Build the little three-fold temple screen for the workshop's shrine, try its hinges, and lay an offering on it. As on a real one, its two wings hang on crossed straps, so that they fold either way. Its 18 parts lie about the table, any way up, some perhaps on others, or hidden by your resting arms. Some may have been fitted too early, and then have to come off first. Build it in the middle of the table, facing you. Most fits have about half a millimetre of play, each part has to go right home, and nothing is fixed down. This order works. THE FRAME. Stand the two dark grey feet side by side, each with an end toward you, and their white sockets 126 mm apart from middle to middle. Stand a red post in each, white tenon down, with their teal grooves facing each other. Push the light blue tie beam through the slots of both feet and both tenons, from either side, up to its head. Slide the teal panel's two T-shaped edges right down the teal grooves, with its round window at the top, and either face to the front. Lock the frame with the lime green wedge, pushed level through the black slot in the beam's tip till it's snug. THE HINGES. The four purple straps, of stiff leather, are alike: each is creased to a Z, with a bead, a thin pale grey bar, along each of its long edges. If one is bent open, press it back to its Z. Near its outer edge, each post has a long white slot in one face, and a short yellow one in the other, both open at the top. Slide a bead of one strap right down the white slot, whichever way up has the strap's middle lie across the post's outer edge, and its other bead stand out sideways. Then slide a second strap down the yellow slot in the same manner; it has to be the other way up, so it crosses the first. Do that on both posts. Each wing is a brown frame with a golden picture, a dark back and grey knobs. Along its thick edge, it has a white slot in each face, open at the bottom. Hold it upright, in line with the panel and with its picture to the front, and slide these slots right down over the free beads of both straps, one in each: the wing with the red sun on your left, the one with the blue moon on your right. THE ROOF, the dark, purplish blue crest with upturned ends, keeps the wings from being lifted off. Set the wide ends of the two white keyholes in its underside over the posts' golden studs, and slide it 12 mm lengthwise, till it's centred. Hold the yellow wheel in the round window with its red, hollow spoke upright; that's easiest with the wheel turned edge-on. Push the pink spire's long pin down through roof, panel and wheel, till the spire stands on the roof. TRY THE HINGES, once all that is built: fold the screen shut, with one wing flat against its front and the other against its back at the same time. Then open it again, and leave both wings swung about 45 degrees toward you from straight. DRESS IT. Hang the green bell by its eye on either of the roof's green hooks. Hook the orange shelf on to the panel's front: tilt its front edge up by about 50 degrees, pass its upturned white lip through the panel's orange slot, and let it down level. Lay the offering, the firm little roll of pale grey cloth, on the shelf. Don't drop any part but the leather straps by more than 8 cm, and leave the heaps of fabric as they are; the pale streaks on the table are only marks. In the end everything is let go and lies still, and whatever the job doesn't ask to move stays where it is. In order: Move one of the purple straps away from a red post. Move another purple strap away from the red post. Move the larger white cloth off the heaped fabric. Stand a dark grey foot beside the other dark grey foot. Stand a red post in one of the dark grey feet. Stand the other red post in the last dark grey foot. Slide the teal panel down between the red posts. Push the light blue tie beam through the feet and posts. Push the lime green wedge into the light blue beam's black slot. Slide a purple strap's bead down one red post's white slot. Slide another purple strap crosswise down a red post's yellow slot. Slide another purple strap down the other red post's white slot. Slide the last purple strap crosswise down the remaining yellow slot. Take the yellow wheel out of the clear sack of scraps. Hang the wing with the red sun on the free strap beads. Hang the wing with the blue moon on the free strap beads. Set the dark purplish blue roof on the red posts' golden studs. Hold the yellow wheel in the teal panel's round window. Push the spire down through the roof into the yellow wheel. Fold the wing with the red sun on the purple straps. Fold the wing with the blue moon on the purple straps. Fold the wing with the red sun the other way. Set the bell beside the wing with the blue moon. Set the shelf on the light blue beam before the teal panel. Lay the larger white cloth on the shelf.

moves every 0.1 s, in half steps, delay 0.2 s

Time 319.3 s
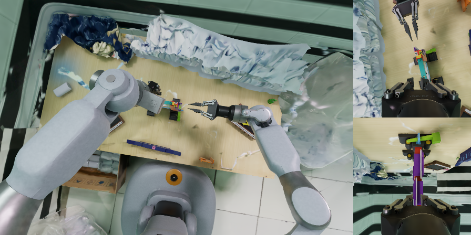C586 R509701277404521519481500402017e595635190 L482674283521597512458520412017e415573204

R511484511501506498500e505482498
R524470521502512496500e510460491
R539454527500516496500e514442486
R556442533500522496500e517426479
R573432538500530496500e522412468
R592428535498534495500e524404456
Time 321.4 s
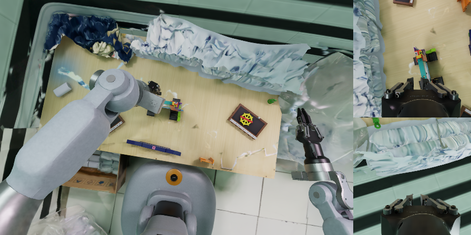C586 R614666268500530595407466511017e609585129 L482674283521597512458520412017e415573204

R502504490e501500492
R502502496
hold
hold
hold
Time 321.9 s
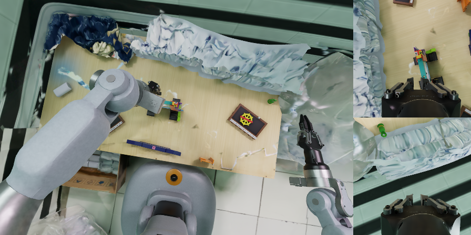C586 R616668264504531595409462517017e609585126 L482674283521597512458520412017e415573204

R506504502498502499500e500500504
R529512509493510501500e498496516
R558522517488520502500e495492533
R579528524484530502500e491490548
R585542526476536505500e490492563
R577552529473538508500e488496577
R561564529471540512500e485502591
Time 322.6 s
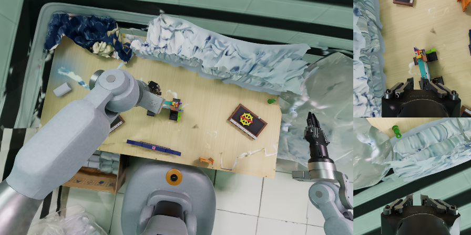C586 R631675268523544587417462541017e607584135 L482674283521597512458520412017e415573204

R533582526467540517500e483512599
R498598521463536522500e481522605
R459612516461532527500e479534606
R423622508459528531500e477546603
R388626500459522533500e477554599
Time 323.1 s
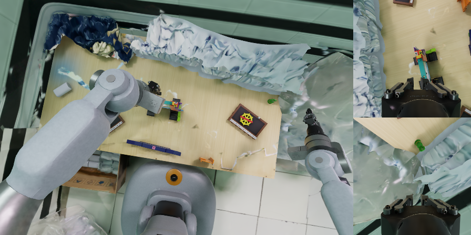C586 R637698271539574555447469579017e603588157 L482674283521597512458520412017e415573204

R366622491460518535500e476560590
R356610482462512536500e477562577
R360592478467508534500e481560563
R375572477473506530500e481552551
R402552482478504523500e485542537
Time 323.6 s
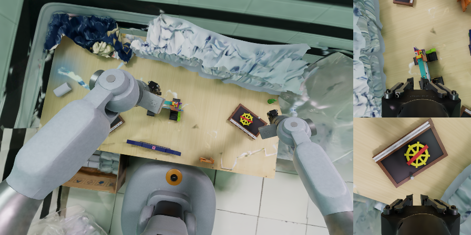C586 R604726266516597518468488594017e598600178 L482674283521597512458520412017e415573204

R444530490487502512500e491528522
R481512499e497512507
R497502501
hold
hold
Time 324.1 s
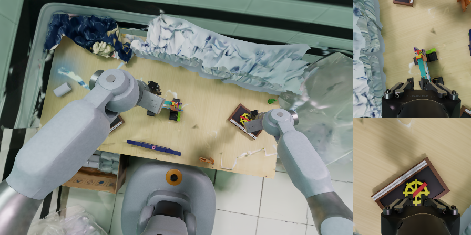C586 R590734264506600507471495595017e595607184 L482674283521597512458520412017e415573204

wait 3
R499508502499500502540
R499516502499500502540
R502512501500500500540
R499504502500498500536
R501510503500498500525
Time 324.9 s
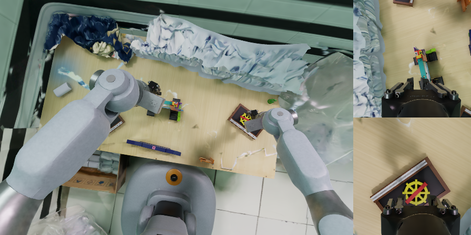C586 R590736264505600507471495596059e595608185 L482674283521597512458520412017e415573204

R503520503500500500512
R502522501
R499514502
R501510503
R501510503
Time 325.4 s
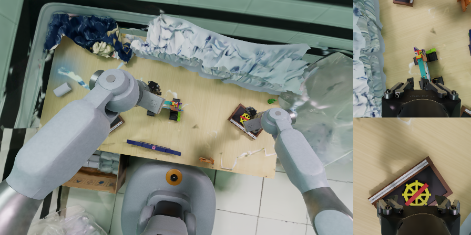C586 R590739264505600506471496596083e595610186 L482674283521597512458520412017e415573204

R501510503
R501510503
R501510503
R501510503
R501508503
